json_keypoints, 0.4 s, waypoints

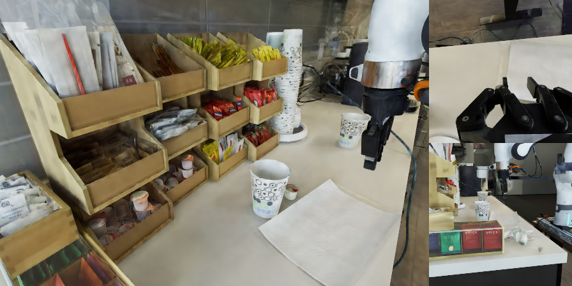R 410 -49 125, -9 -7 -99, 11 99 -8, 42. Camera 402 527 386, 56 -71 -43, -79 -62 -1
{"arm": {"points": [420.4, -40.6, 244.0, 406.1, -79.2, 127.1, 413.1, -17.9, 122.3]}}

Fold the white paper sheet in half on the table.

{"arm": {"points": [409.5, -61.0, 154.1, 402.7, -91.0, 34.1, 416.8, -31.0, 34.2]}}
